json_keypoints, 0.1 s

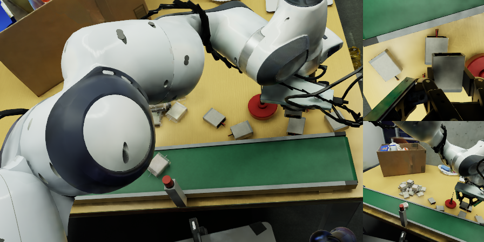R 597 -359 84, 1 0 -100, 34 94 0, 41. Camera 109 -225 871, 53 16 -84, -6 -97 -22
{"arm": {"points": [596.2, -359.2, 204.2, 586.7, -387.8, 84.2, 607.1, -330.7, 84.2]}}

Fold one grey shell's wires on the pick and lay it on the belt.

{"arm": {"points": [555.1, -266.6, 215.6, 552.3, -276.5, 95.6, 557.3, -256.6, 95.6]}}
